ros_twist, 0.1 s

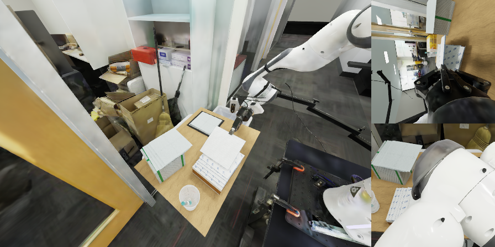R 477 -111 199, 12 93 -35, 0 -35 -94, 2. Camera 389 406 753, 44 -56 -70, -81 -58 -5

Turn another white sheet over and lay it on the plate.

twist: {linear: {x: 0.096, y: -0.082, z: 0.106}, angular: {x: -0.65, y: -1.03, z: -0.38}}
gripper: {position: 0.000}
